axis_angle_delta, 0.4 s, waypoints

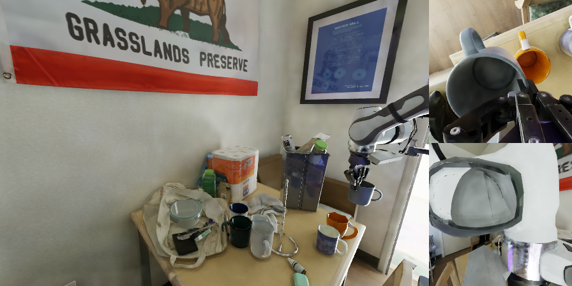R 425 -323 256, -3 -6 -100, 36 93 -6, 6. Camera 279 604 604, 75 -62 -22, -63 -78 1

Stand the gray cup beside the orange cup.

position: 3.9 -6.5 -12.1; rotation: 0.04 -0.03 -1.00 8.3; gripper: 0.0
